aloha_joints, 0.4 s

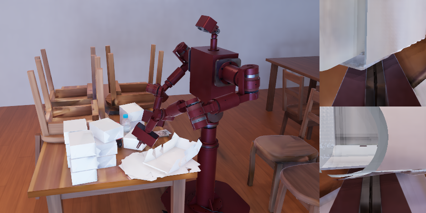R joints 138 -89 -136 -89 27 105 -1, 373 -96 38, 30 10 -95, 76 -63 18, 0. L joints 7 81 30 -84 -67 30 41, 491 49 40, 26 -46 -85, -67 55 -50, 0. Camera 949 1677 903, -32 -88 -34, -94 34 0
[0.118, 1.406, 0.521, -1.469, -1.171, 0.516, 0.711, 0.00, 2.409, -1.562, -2.371, -1.548, 0.467, 1.825, -0.011, 0.00]

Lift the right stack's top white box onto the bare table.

[0.125, 1.410, 0.524, -1.458, -1.172, 0.510, 0.715, 0.00, 2.404, -1.553, -2.378, -1.547, 0.470, 1.809, -0.020, 0.00]
